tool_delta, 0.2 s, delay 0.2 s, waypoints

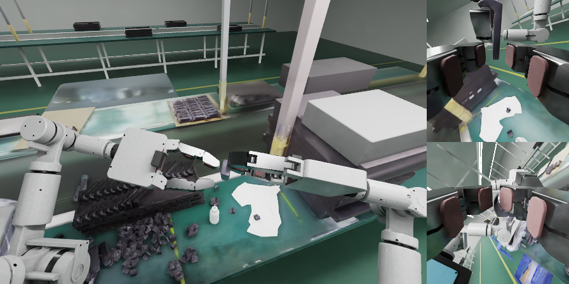R 42 340 366, -98 -10 19, 1 86 51, 17. L 7 415 388, 98 10 -20, -22 54 -81, 45. Base. Camera 789, 1 61 79, 100 -1 0

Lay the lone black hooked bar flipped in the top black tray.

R500500500500500500500 L499500506500500500499 B500500500
